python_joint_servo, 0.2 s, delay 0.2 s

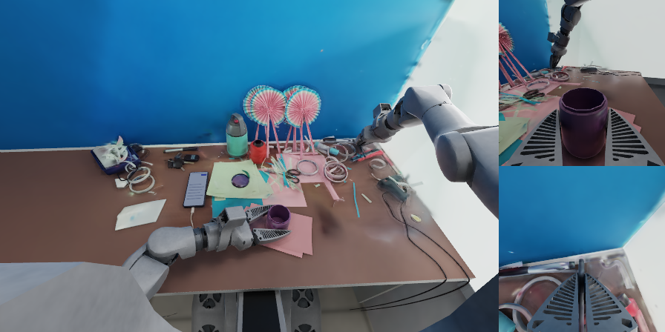R joints -21 -28 -12 -38 18 -55 12, 581 -478 20, 53 -7 -85, -13 -99 0, 10. L joints 99 22 12 -110 -1 -2 -48, 188 -68 48, 36 -89 -29, -93 -37 0, 83. Base. Head 0 47. Camera -113 26 627, 68 0 -74, 0 -100 0
right.servo_j([-0.369, -0.495, -0.217, -0.669, 0.307, -0.960, 0.216])
right.gripper.move(0.010)
left.servo_j([1.733, 0.386, 0.204, -1.929, -0.012, -0.033, -0.840])
left.gripper.move(0.083)
base.move(0.000, 0.000, 0.000)
head.move(0.000, 0.828)

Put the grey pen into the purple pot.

right.servo_j([-0.473, -0.551, -0.141, -0.983, 0.359, -1.159, 0.192])
right.gripper.move(0.000)
left.gripper.move(0.042)
head.move(0.000, 0.826)
